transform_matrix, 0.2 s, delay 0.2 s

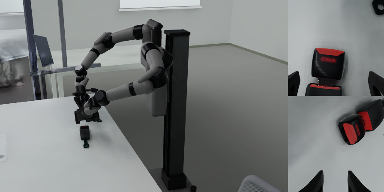R 475 46 88, 2 65 -76, 44 68 59, 26. L 469 182 73, 3 -66 -75, -100 -5 1, 75. Base. Camera 608 1874 825, -24 -91 -34, -97 26 0
right matrix: -0.899 0.438 0.016 0.475 0.342 0.678 0.650 0.046 0.274 0.590 -0.760 0.088; gripper: 0.026
left matrix: 0.040 -0.999 0.027 0.469 -0.751 -0.048 -0.659 0.182 0.659 0.006 -0.752 0.073; gripper: 0.075
base: 0.000 0.000 0.000

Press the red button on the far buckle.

right matrix: -0.965 0.262 0.028 0.478 0.216 0.725 0.654 0.096 0.151 0.637 -0.756 0.083; gripper: 0.021
left matrix: 0.010 -1.000 -0.002 0.476 -0.752 -0.006 -0.659 0.222 0.659 0.008 -0.752 0.065; gripper: 0.076
